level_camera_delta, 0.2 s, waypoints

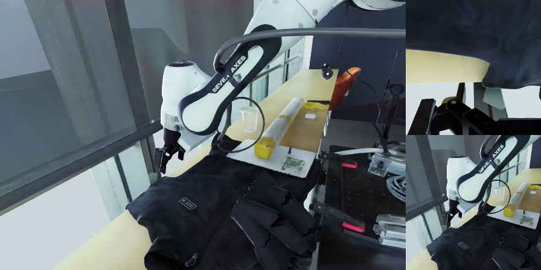R -137 364 569, -23 96 15, -55 -1 -83, 89. Camera 444, -4 41 91, 100 9 0

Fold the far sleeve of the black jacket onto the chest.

R480503494501501501500
